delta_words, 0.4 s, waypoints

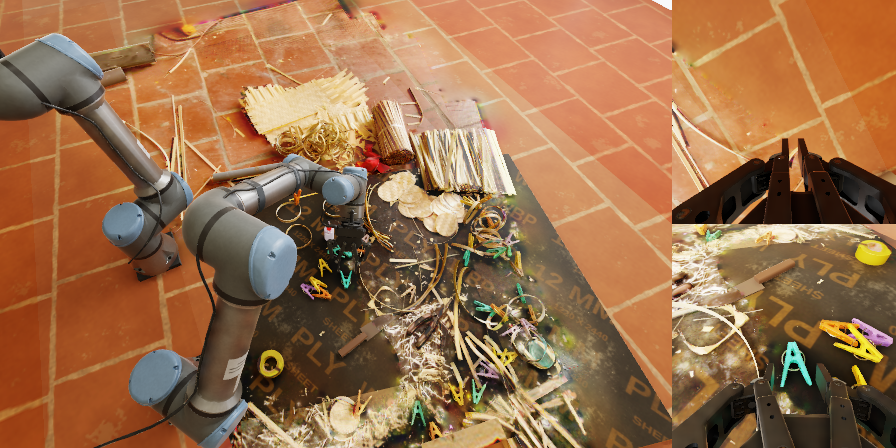R 36 1019 453, -7 71 -70, -100 -1 9, 48. L -1032 773 960, 0 100 0, -100 0 6, 12. Camera 1051, 0 85 52, 100 0 0

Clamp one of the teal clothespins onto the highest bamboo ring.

R left 2 down 14 near 2 ccw 4 open 1 L right 0 cw 1 close 1
